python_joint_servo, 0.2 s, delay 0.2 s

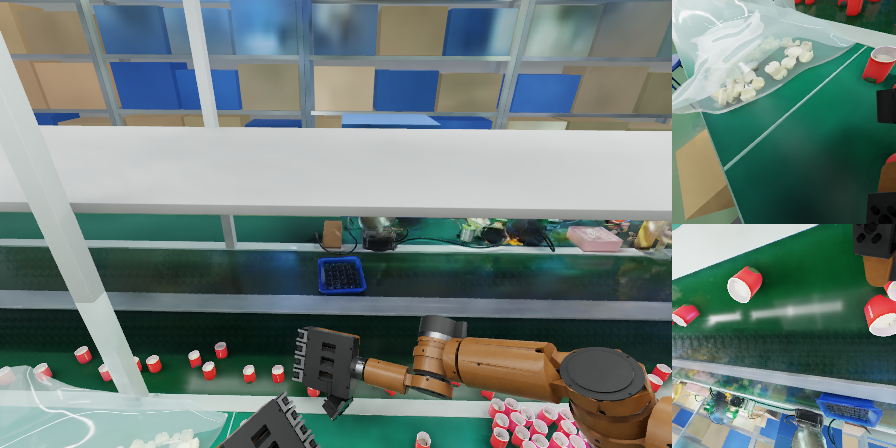R joints 158 -95 -14 21 -119 -21 -23, 663 15 36, 56 -34 -75, -73 -63 -27, 48, tips -95 -76 147, -102 -123 154, -78 -142 151, -37 -90 44, -19 -109 35. L joints -91 -91 -30 89 -105 52 -50, 427 125 34, 11 38 -92, 99 -4 10, 11, tips -99 82 141, -99 117 144, -50 96 129, -37 91 42, -18 109 34. Torso joints 529. Base. Camera 90 3 752, 89 0 -45, 0 -100 1
right.servo_j([2.758, -1.661, -0.251, 0.366, -2.070, -0.363, -0.409])
right.gripper.move(0.048)
right.move_thumb(-0.095, -0.076, 0.147)
right.move_index(-0.102, -0.123, 0.154)
right.move_middle(-0.078, -0.142, 0.151)
right.move_ring(-0.037, -0.090, 0.044)
right.move_little(-0.019, -0.109, 0.035)
left.servo_j([-1.595, -1.593, -0.521, 1.552, -1.838, 0.910, -0.867])
left.gripper.move(0.011)
left.move_thumb(-0.099, 0.082, 0.141)
left.move_index(-0.099, 0.117, 0.144)
left.move_middle(-0.050, 0.096, 0.129)
left.move_ring(-0.037, 0.091, 0.042)
left.move_little(-0.018, 0.109, 0.034)
torso.move(0.529)
base.move(0.000, 0.000, 0.000)

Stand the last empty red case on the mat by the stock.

right.servo_j([2.758, -1.663, -0.253, 0.367, -2.070, -0.356, -0.410])
right.gripper.move(0.010)
right.move_thumb(-0.100, -0.080, 0.143)
right.move_index(-0.098, -0.114, 0.141)
right.move_middle(-0.052, -0.100, 0.131)
right.move_ring(-0.037, -0.090, 0.043)
right.move_little(-0.019, -0.109, 0.036)
left.gripper.move(0.008)
left.move_index(-0.099, 0.117, 0.145)
left.move_ring(-0.037, 0.091, 0.043)
left.move_little(-0.018, 0.109, 0.035)
